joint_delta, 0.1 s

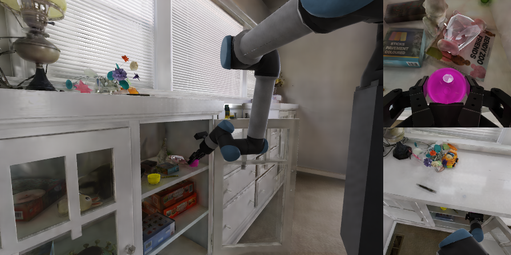R joints -228 0 76 -204 -64 -32, 665 -380 53, 69 -11 -72, -14 -99 2, 55. Camera 188 500 352, 48 -87 -11, -87 -49 0

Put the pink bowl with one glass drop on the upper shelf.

R515546431488495547460
